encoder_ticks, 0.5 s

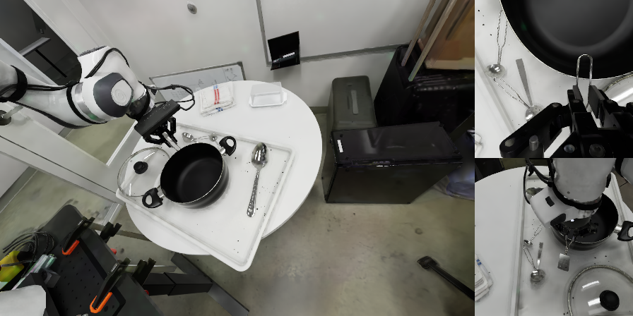R joints -12 41 18 -119 -32 154 -45, 550 89 148, -2 -3 -100, -98 22 2, 16. Camera 391 -463 604, 35 49 -80, 52 -81 -26
1917,2512,2256,696,1687,3798,1539,16

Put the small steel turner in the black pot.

1819,2456,2270,604,1692,3855,1481,0
